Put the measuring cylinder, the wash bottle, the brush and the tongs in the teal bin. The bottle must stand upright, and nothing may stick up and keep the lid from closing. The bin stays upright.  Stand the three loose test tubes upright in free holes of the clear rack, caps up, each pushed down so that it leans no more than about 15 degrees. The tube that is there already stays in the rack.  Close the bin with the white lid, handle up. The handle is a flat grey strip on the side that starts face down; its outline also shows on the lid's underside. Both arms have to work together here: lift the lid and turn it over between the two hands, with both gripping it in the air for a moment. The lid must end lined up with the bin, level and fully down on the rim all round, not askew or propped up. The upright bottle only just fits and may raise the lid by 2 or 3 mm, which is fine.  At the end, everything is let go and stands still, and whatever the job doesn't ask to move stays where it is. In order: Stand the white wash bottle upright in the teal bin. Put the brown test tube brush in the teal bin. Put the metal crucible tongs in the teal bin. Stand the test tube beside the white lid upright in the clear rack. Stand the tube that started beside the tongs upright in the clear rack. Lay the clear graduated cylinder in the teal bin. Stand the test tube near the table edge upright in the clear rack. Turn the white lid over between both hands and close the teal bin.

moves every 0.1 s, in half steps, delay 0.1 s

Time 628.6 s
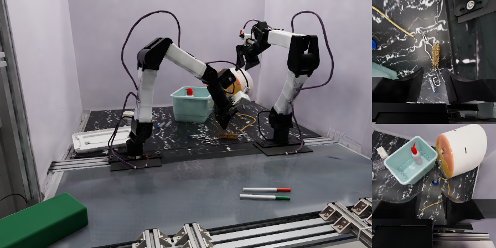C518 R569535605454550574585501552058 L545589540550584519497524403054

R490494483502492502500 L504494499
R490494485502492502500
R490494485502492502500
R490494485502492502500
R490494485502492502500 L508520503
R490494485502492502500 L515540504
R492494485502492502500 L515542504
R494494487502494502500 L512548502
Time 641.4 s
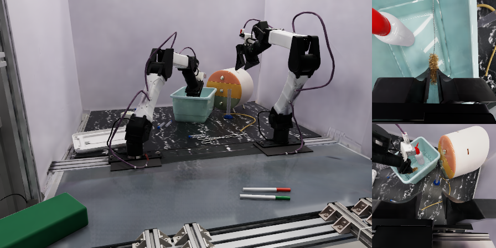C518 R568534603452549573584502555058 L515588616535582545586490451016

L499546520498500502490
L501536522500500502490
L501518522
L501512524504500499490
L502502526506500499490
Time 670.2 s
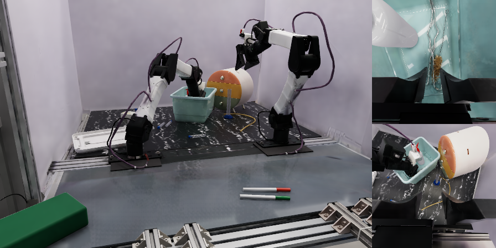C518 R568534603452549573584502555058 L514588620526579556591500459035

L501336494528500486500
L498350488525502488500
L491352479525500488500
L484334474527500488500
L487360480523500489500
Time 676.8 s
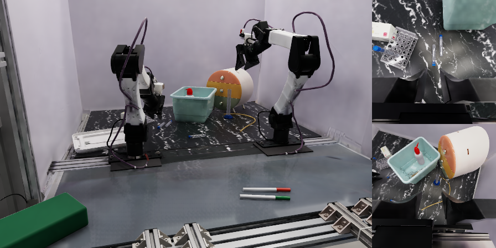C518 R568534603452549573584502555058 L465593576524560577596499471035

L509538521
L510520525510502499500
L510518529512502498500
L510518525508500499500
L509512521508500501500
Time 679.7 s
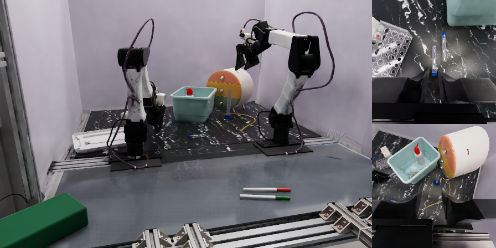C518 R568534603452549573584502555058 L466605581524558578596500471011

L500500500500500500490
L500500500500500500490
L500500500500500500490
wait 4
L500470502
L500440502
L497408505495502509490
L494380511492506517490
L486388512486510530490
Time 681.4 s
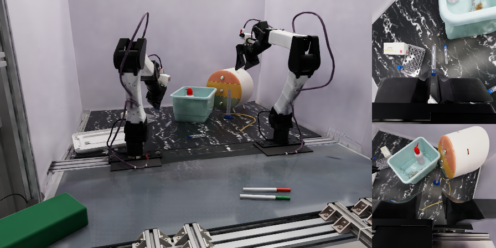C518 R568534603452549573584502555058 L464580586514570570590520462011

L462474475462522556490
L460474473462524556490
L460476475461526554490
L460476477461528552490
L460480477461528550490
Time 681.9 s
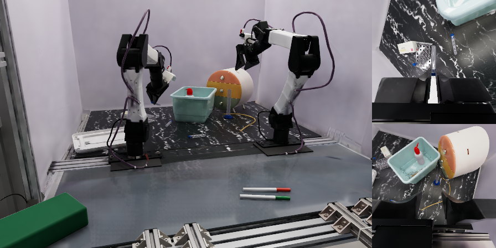C518 R568534603452549573584502555058 L460575587500583556576536446011

L460482477461530550490
L460484475460532548490
L462484477460532548490
L460484477460534548490
L461482479460534548490
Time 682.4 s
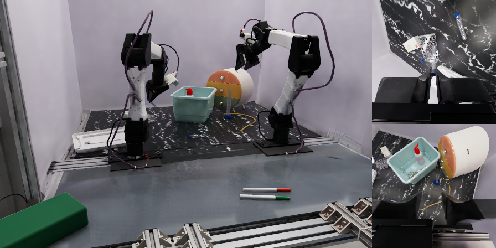C518 R568534603452549573584502555058 L454573587485591539553541426011

L461480479460534546490
L461478481460534546490
L459476482460534546490
L459478482458534546490
L459476480456534545490
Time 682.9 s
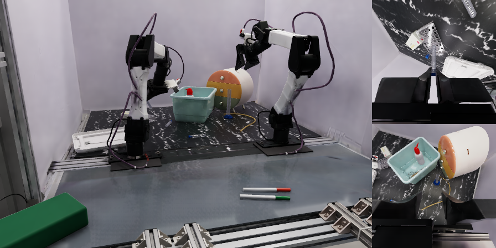C518 R568534603452549573584502555058 L450573587469591526529535411011

L457476482456534545490
L457474482454536543490
L455472482454536543490
L455472482451538541490
L455470482451538539490
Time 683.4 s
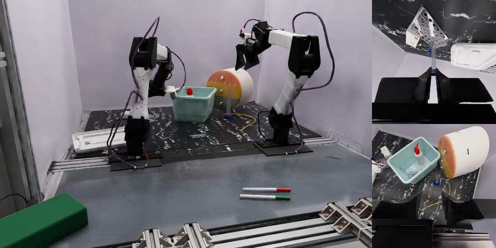C518 R568534603452549573584502555058 L445572589455588516505520402011

L461488483456532535490
L465502483462526530490
L469512482467520525490
L473510480472514518490
L477512479478510515490
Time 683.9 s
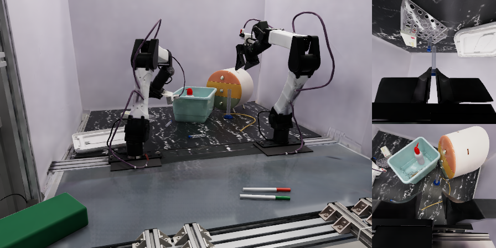C518 R568534603452549573584502555058 L442574588446584510491506401011

L481510482483508510490
L483512482485506510490
L486512484487504508490
L486510484489502508490
L486512484489502508490
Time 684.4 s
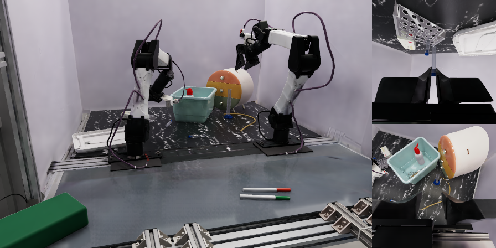C518 R568534603452549573584502555058 L442577588446583510489504401011

L485510482487502508490
L486504484487502508490
L486498484487502508490
L485496482487502508490
L485496482487502508490
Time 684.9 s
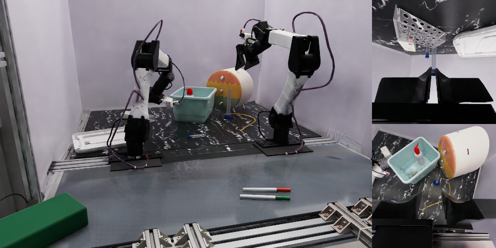C518 R568534603452549573584502555058 L442579589446583510489505401011

L485496482487502508490
L485496480487502508490
L483496480487502508490
L483496480487502508490
L483494480487502508490
L485494480487502508490
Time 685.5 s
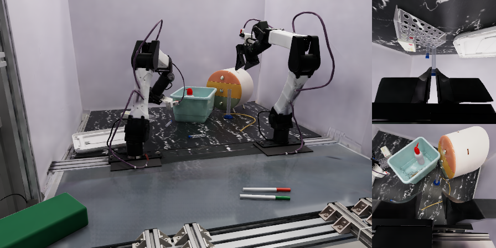C518 R568534603452549573584502555058 L442579589446583510489505401011

L485494480485502508490
L485494480485502508490
L485492480485502508490
L485492480487502508490
L485492482487502508490
L485492482487502508490
L485492482487502508490
L485492482487502508490
L485492482487502508490
L485492482487502508490
L485492482487502508490
L487494482487502508490
L490494483489502506490
L492496487493502505490
L493498491494500503490
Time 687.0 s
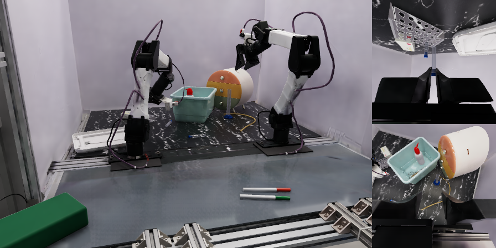C518 R568534603452549573584502555058 L441579588444582508488502401011

L495498491
L495498491
L495498491
L492506489494500501490
L492510487494500501490
L492512487494500501490
L492514489
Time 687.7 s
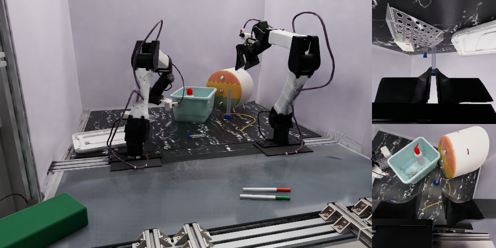C518 R568534603452549573584502555058 L441580587443582507487500401011

L493514495
L493516497
L494516499
L494512499
L494508499
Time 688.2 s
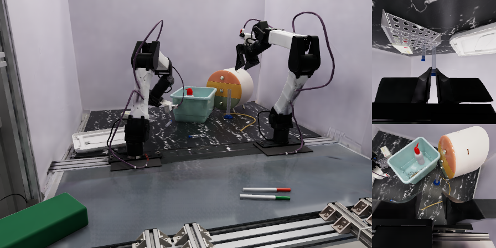C518 R568534603452549573584502555058 L440582586443582507487499401011

L494506499
L493504497
L493504497
L493504497
L493504497
L493504497
L493504497
L493504497
L493504497
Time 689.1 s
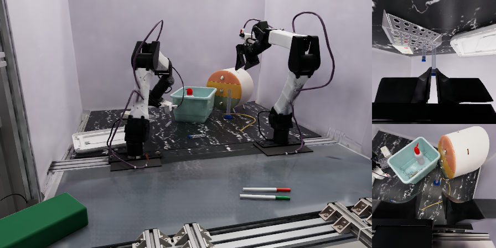C518 R568534603452549573584502555058 L440582586443582507488499401011

L495504497
hold
hold
hold
hold
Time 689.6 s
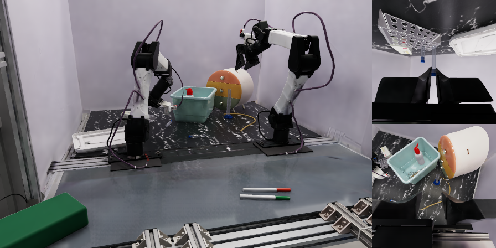C518 R568534603452549573584502555058 L440583586443582506488499401011

hold
L502502500
L502504500
L502508500
L502510500
L502510502
L502512502
L502512502
L500514502
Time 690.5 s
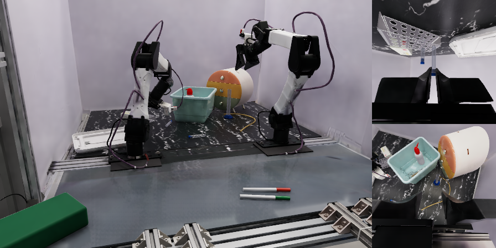C518 R568534603452549573584502555058 L440585586443582506488499401011

L500514502
L502516502
L502518502
L500514502
L500516502
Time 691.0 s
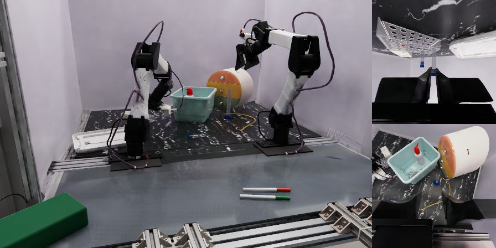C518 R568534603452549573584502555058 L440587586443582506488499401011

L501516504
L500514502
L500516502
L500516502
L500512502
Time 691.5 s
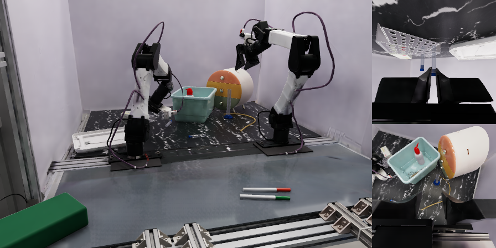C518 R568534603452549573584502555058 L440590586443582506488499401011

L500514502
L500516502
L500514502
L500510502
L500506502
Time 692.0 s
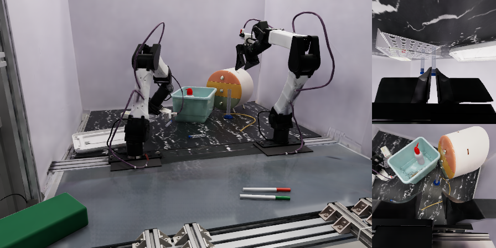C518 R568534603452549573584502555058 L440592586443582506488499401011

hold
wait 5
L500502500498500500514
L500500500
L502498500498500500516
L502494500500500500505
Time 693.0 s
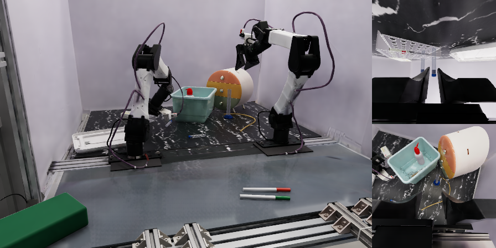C518 R568534603452549573584502555058 L439593586443582506488498401024

L502490500
L502490500
L510460499
L516430498
L526400498507496495500
L530376500517490490500
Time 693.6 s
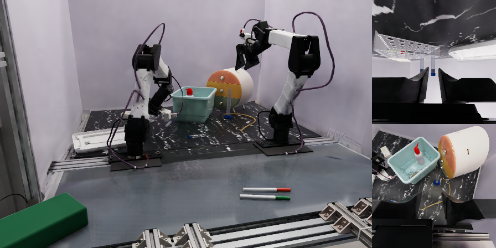C518 R568534603452549573584502555058 L440588587442582505489498401026

L534394495528482482500
L531418488535474475500
L530446484538468468506
L531460488541466464506
L535468493543466459505
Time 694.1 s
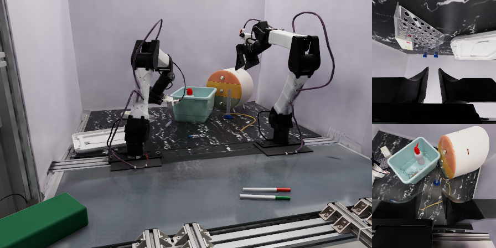C518 R568534603452549573584502555058 L444578586450586511503515401032

L540472496544466457500
L544476498544466453500
L546480499542464452500
L547484501541464450500
L547484501541464448500
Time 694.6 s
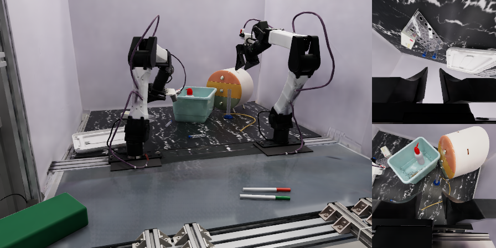C518 R568534603452549573584502555058 L449576584466592521525530408032

L549484503541466446500
L551482505543466445500
L554480510545466445500
L554480512545466445500
L555478516544466443500
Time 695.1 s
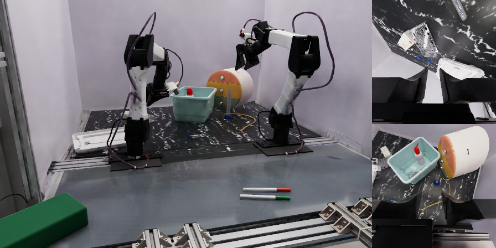C518 R568534603452549573584502555058 L454577582481593531548536420032

L555476518544468443500
L557474520544468443505
L557472520546468443505
L558470524546468443500
L558470526546468441500
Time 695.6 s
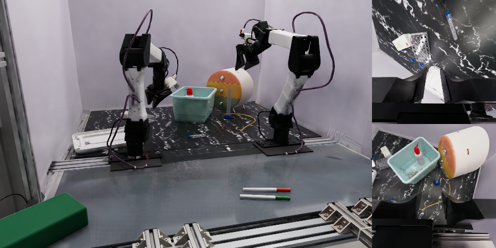C518 R568534603452549573584502555058 L460579580496589545570535438037

L561470528546470441500
L561472530548470441500
L561476530548472439500
L563476531547474437500
L564488535545480437500
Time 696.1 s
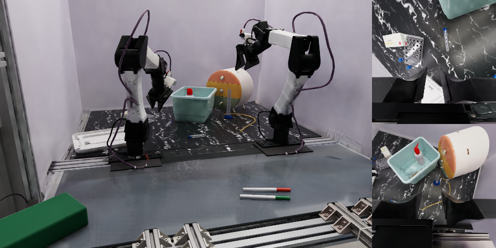C518 R568534603452549573584502555058 L466584579508579561589522461037

L562492538544484439500
L558490540541490446500
L549482545536494456500
L543470548535498465500
L537466549531500473500
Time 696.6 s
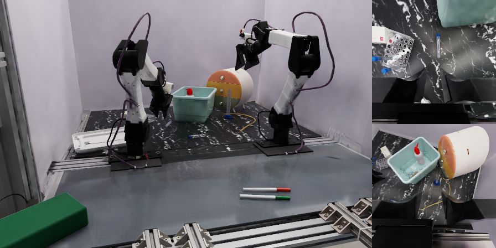C518 R568534603452549573584502555058 L470591580516571569595508470037

L532474540525502478500
L527482534519502481500
L526486529518502481500
L526488529518504483500
L526488529516504484500
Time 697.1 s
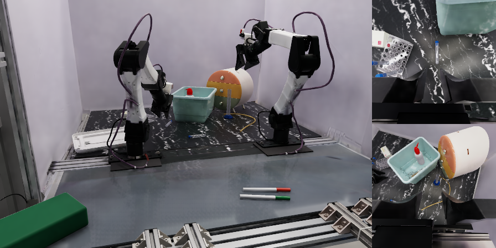C518 R568534603452549573584502555058 L472593582518566573596504472037

L524482527516504486500
L524474525516504486500
L521470521516504486500
L521470521514504488500
L521470519514504488500
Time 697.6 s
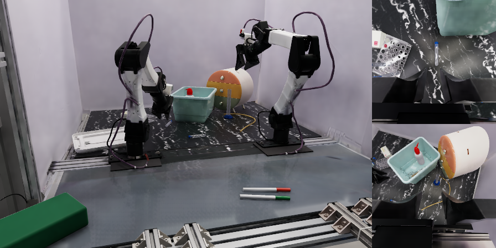C518 R568534603452549573584502555058 L472594583519565573596504472037

L521470519512504488500
L521470519512504488500
L521470517512504488500
L519470518512504488500
L519470518512506488500
L521470517512506488500
L521470517512506488500
L519470518513504490500
L519470518513504490500
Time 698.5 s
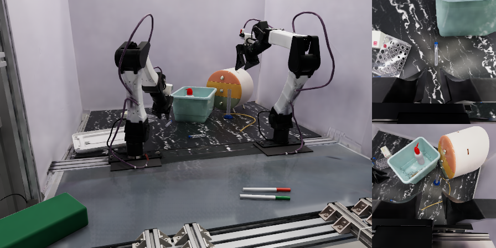C518 R568534603452549573584502555058 L473594584520564574596503472037

L519470518513504490500
L519470518513504490500
L519470518513504490500
L519472518513504490500
L516476514511504492500
L512480510509504495500
L507484507505502495500
L507488505
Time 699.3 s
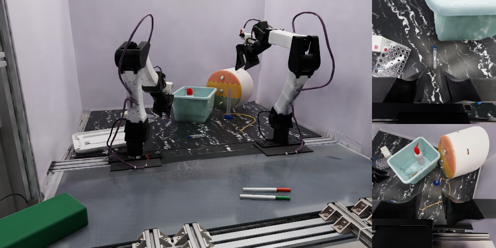C518 R568534603452549573584502555058 L474592585522561576596501471037

L507488503
L505490503
L505488503
L506512513
L509530519
L507536521
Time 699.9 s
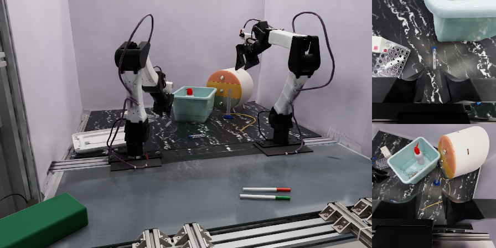C518 R568534603452549573584502555058 L475594587523560576596500471037

L507544517
L506534515
L507526519
L506526515
L506522513
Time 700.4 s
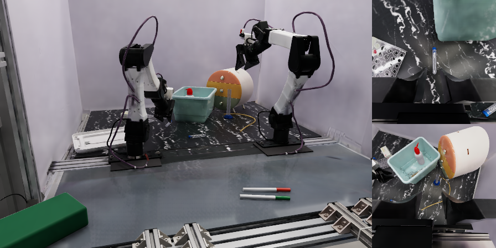C518 R568534603452549573584502555058 L475601589523561576596500471037

L506518511
L505516509
L505518509
L505520507
L505516505
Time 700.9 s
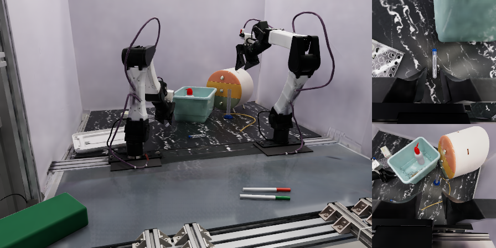C518 R568534603452549573584502555058 L476604591523560577596500471037

L504510501
L504504501
L504504499
L504504497
L504506497
